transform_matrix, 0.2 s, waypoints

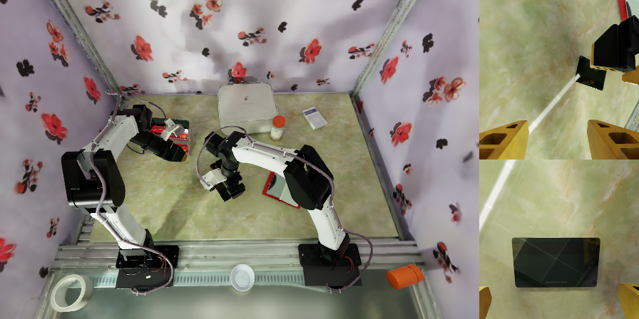R 247 46 51, -10 17 -98, 83 55 1, 92. L 320 206 129, -2 -64 -77, -56 -63 54, 41. Camera -113 -2 851, 50 -1 -86, -1 -100 0
right matrix: -0.542 0.834 -0.103 0.247 0.817 0.551 0.169 0.046 0.198 0.008 -0.980 0.051; gripper: 0.092
left matrix: 0.829 -0.559 -0.019 0.320 -0.439 -0.628 -0.643 0.206 0.347 0.541 -0.766 0.129; gripper: 0.041

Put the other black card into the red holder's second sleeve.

right matrix: -0.523 0.852 -0.010 0.253 0.852 0.523 -0.007 0.041 -0.001 -0.012 -1.000 0.035; gripper: 0.093
left matrix: 0.842 -0.535 -0.064 0.311 -0.440 -0.615 -0.654 0.204 0.311 0.579 -0.753 0.132; gripper: 0.040
